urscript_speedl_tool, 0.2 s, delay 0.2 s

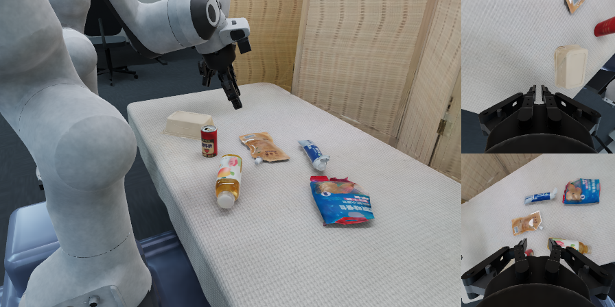R 14 299 823, 33 92 22, 6 21 -98, 50. L -95 389 1244, -18 98 -13, -44 -20 -87, 13. Camera 526, 0 50 87, 100 0 0

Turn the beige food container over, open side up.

speedl(in_tool([-0.042, -0.077, 0.022, 0.13, 0.05, -0.30]), a=5) # right
rq_move(105) # right
speedl(in_tool([0.002, -0.012, 0.026, -0.02, 0.00, -0.05]), a=5) # left
rq_move(214) # left
